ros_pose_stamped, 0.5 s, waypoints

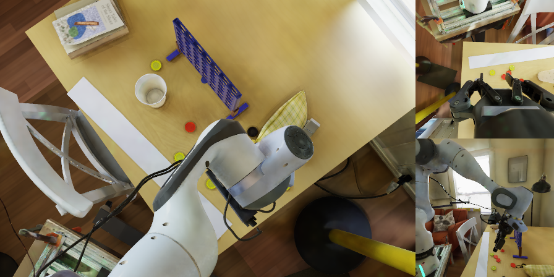R 424 -103 182, -39 21 -90, 39 92 4, 66. Camera 400 -70 1266, 10 6 -99, 49 -87 0
pose: {position: {x: 0.4238, y: -0.1033, z: 0.1822}, orientation: {x: -0.191, y: -0.955, z: -0.066, w: 0.215}}
gripper: {position: 0.0658}

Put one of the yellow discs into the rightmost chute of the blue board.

pose: {position: {x: 0.4174, y: -0.0742, z: 0.0238}, orientation: {x: -0.310, y: -0.870, z: -0.127, w: 0.361}}
